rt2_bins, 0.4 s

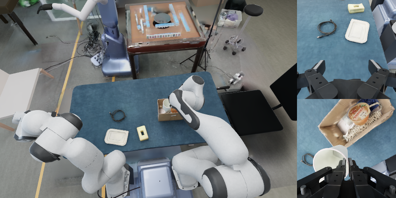R 366 -197 303, 7 29 -95, -67 -70 -26, 5. L 348 547 197, 1 -71 -71, -100 -2 0, 85. Camera -101 -3 1233, 50 -3 -86, -11 -99 -3

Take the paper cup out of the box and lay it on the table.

0 110 133 128 128 128 128 239 128 128 128 128 128 128 0
